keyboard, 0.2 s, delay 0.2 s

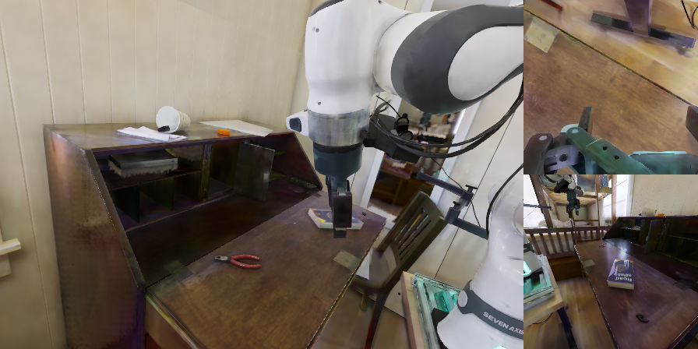R 177 212 421, 30 94 19, -10 23 -97, 88. Camera 448, 5 33 94, 99 -16 0

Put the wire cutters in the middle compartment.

> a3 f20 w18 k6 q2 l4 x21
